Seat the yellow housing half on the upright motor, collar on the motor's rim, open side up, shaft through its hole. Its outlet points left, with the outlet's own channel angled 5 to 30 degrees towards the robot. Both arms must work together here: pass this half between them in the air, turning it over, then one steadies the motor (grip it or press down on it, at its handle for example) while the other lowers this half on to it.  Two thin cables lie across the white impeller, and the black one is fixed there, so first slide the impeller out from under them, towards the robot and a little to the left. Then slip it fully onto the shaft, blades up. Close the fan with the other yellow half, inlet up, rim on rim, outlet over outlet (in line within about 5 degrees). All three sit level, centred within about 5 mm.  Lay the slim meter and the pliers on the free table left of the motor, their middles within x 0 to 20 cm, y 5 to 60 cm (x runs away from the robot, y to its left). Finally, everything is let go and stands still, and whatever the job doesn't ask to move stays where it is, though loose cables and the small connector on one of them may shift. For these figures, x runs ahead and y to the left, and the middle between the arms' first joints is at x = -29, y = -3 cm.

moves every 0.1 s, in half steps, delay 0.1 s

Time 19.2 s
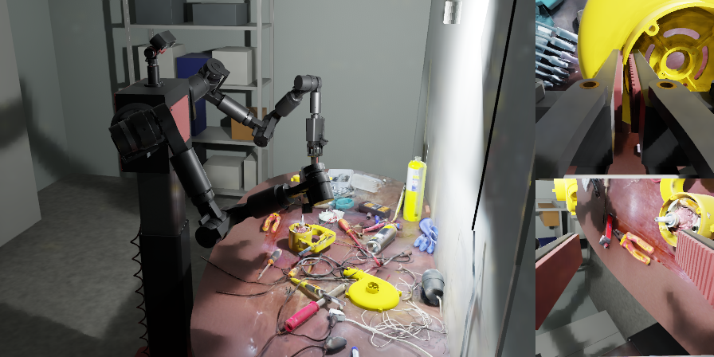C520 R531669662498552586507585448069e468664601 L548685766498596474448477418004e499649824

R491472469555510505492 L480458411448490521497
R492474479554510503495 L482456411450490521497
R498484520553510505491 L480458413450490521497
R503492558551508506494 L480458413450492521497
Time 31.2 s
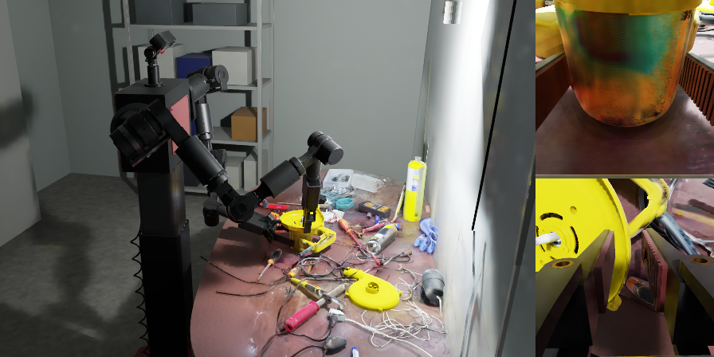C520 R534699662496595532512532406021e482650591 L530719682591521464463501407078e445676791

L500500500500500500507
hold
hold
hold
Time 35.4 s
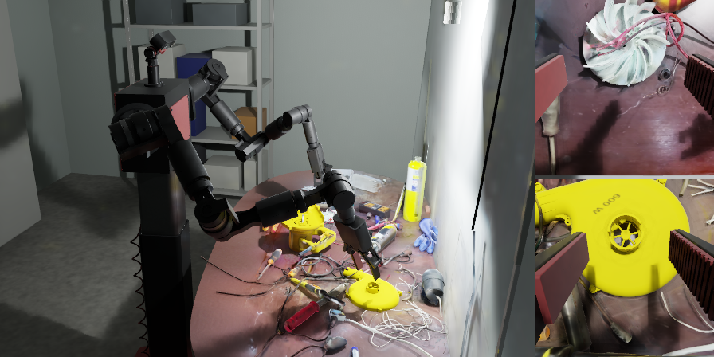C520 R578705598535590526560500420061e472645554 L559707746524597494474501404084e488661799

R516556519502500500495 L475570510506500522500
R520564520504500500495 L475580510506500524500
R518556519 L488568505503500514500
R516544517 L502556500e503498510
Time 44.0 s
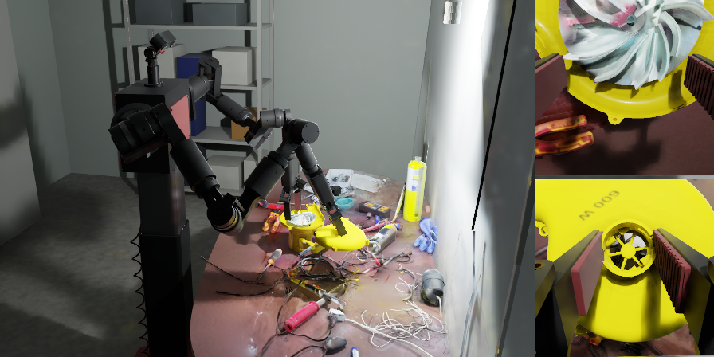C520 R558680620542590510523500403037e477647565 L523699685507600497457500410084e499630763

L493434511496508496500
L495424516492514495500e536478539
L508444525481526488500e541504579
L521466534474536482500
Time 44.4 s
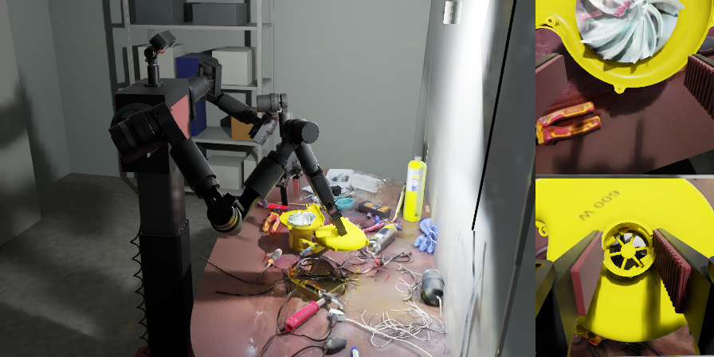C520 R558680620542590510523500403037e477647565 L522685687510599490449497414084e503628768

L524480544472538482500
L524480542470538483500
L524482542470538483500
L522482542472538482500
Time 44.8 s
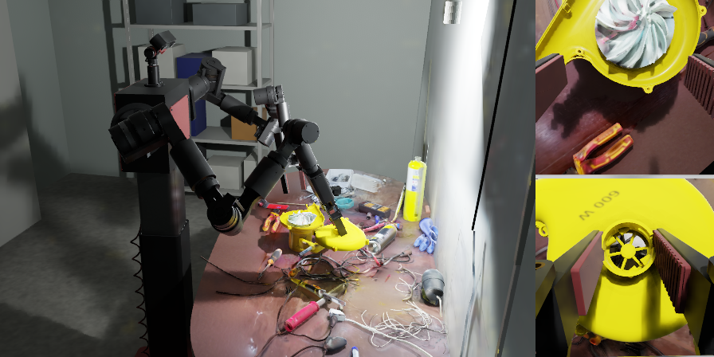C520 R558680620542590510523500403037e477647565 L527679695516591463422489439084e507637796

L520482544473536484500
L522482544471536485500
L522482544471536485500
L522482544473536484500
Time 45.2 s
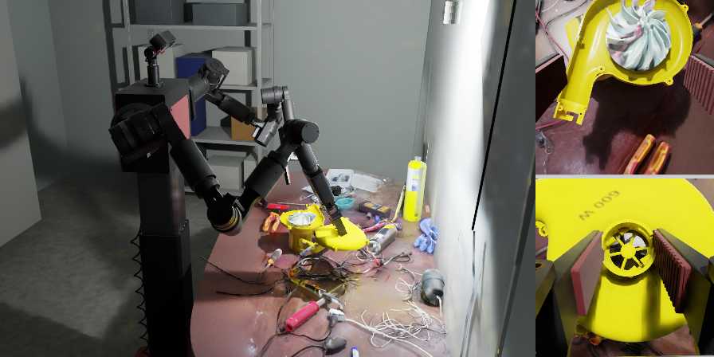C520 R558680620542590510523500403037e477647565 L530675702514581442407490464084e503644819

L522482544473536486500
L520482542473534486500e452522569
L517486535479524492500e462520542
L512490525484518495500
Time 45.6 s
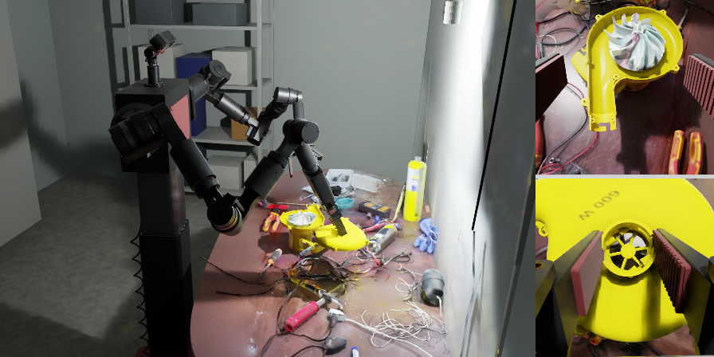C520 R558680620542590510523500403037e477647565 L534670710504566425400499494084e494648837

L507494511492510499500
L502500504
hold
hold
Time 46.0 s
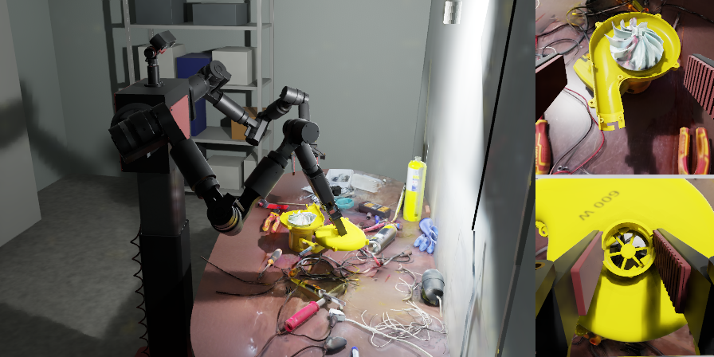C520 R558680620542590510523500403037e478647566 L536669712500562422400500500084e491649839

hold
R490500523500502500490
R480500546500506500490
R465502581498508500490
R455502604498510500490
R450498617500508500490
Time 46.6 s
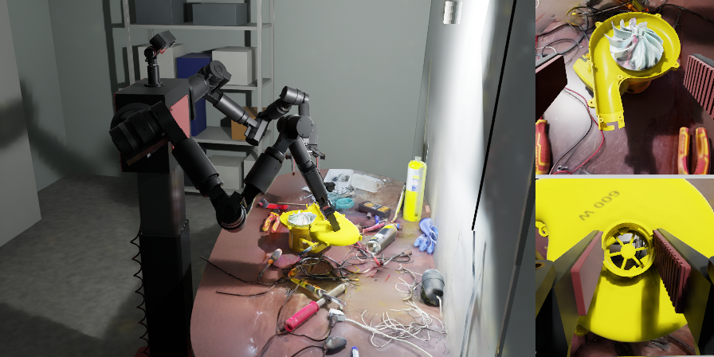C520 R553681631543590507516500401037e480648574 L535669712500562422400500500084e491649839

R450498619500510500490
R450500619500510500490
R448500619500510500490e509490604
R448500619500510500490e505486602
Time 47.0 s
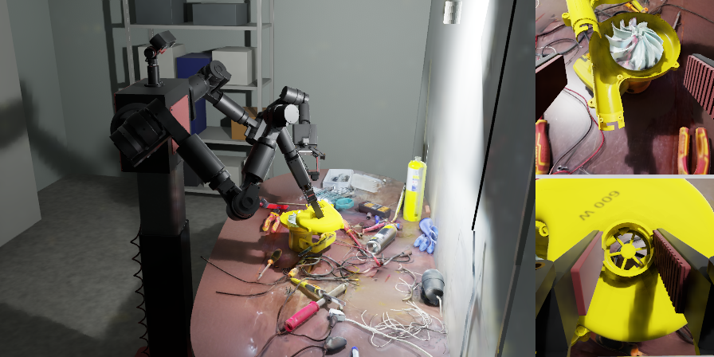C520 R543681655543590503507500400037e482649595 L535669712500562422400500500084e491649839

R452500613498508500490
R460502590498506500490
R468506571500504500490
R478520550
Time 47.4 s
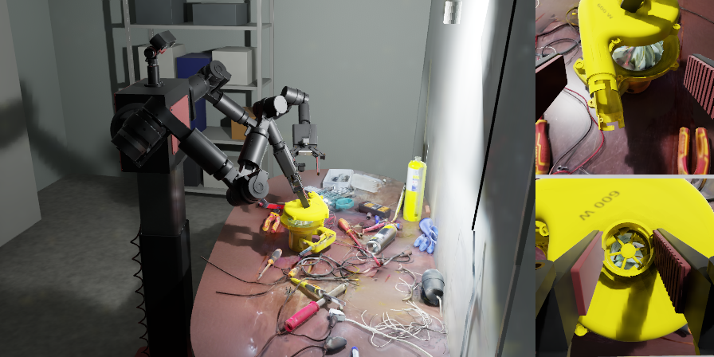C520 R534681676543590500500500400037e482647613 L535669712500562422400500500084e491649839

R485534535
R491524517
R496508504
hold
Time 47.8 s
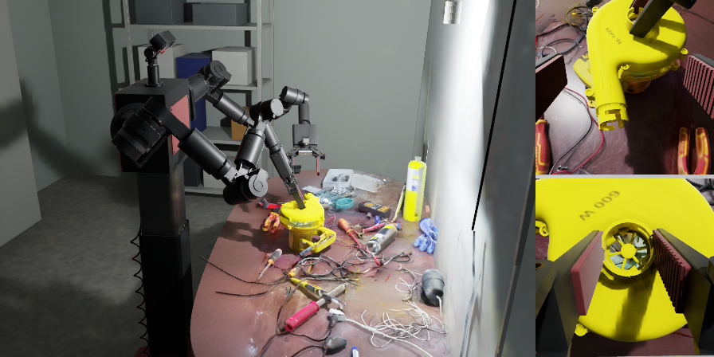C520 R532686682543590500500500400037e479648618 L535669712500562422400500500084e491649839

hold
R500510500498502500490
R500518502496502500490
R498520502
R498518502
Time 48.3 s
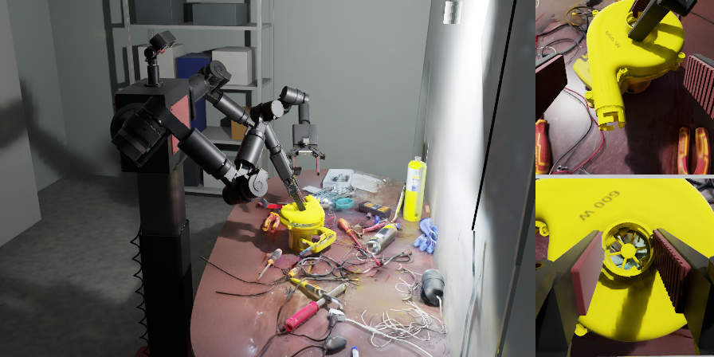C520 R532688682543590498498498400037e479648618 L535669712500562422400500500084e491649839

R500510500
hold
hold
hold
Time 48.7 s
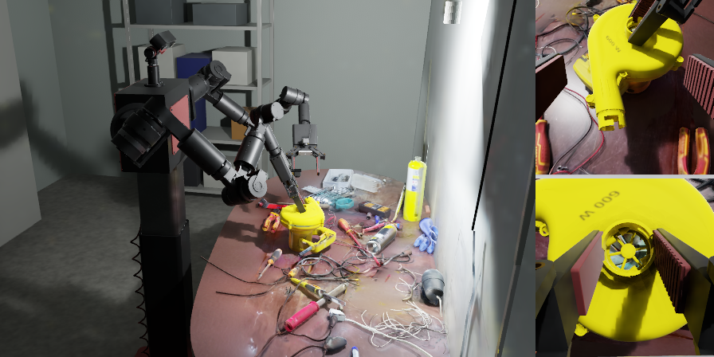C520 R532689682543590498498498400037e478649618 L535669712500562422400500500084e491649839

R500500500500500500520
R500500500500500500520
R500500500500500500516
hold
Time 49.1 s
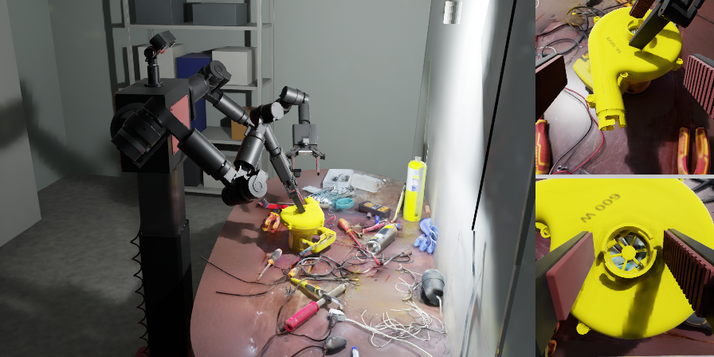C520 R532689682543590498498498400054e478649618 L535669712500562422400500500084e491649839

hold
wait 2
R490478501
R478456500
R471434493
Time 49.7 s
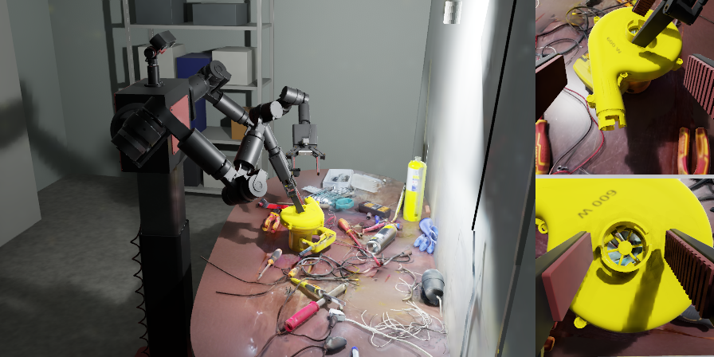C520 R530687682542591497498498400055e479648619 L535669712500562422400500500084e491649839

R469422485
R471418466
R476416450
R482432453
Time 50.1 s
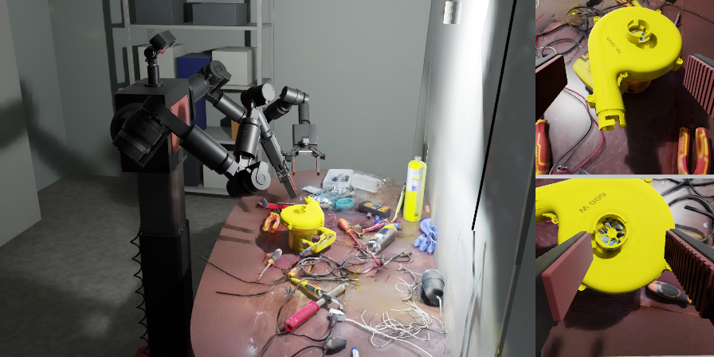C520 R523671676542591497498498400055e482643621 L535669712500562422400500500084e491649839

R487448463e528466481
R492472481e521476484
R501490494
hold
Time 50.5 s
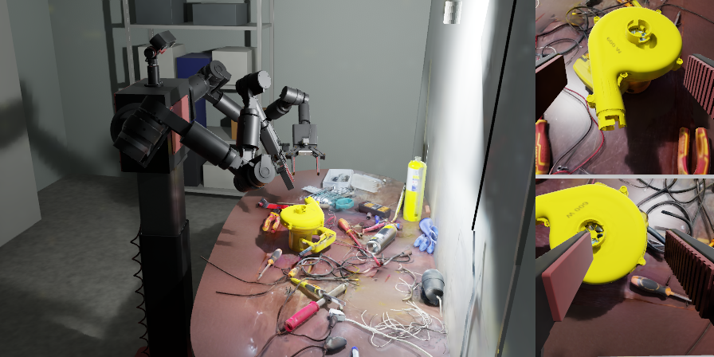C520 R521662670543590497498498400055e487638618 L535669712500562422400500500084e491649839

hold
hold
hold
hold
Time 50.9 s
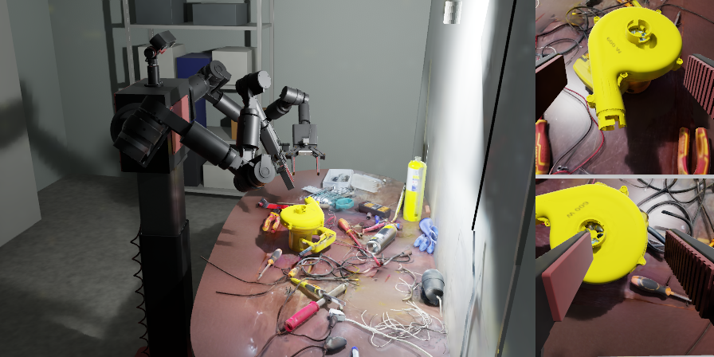C520 R521662670543590498498498400055e487638618 L535669712500562422400500500084e491649839

hold
hold
hold
hold
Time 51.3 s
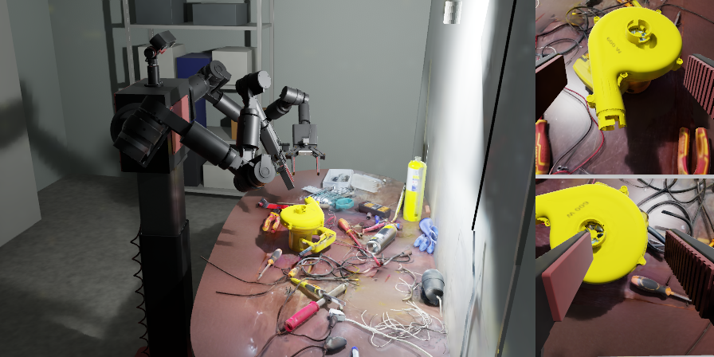C520 R521662670543590498498498400055e487638618 L535669712500562422400500500084e491649839

hold
hold
hold
hold
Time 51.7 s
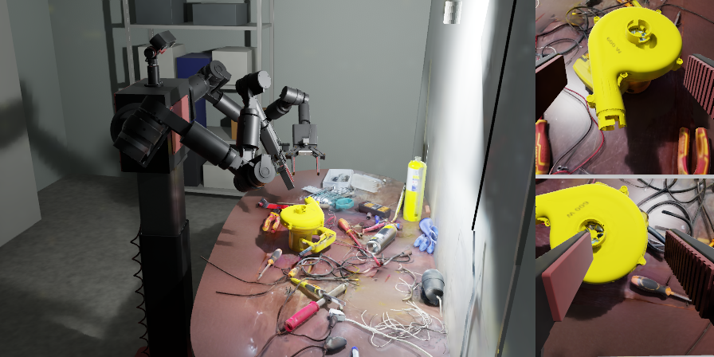C520 R521662670543590498498498400055e487638618 L535669712500562422400500500084e491649839

done
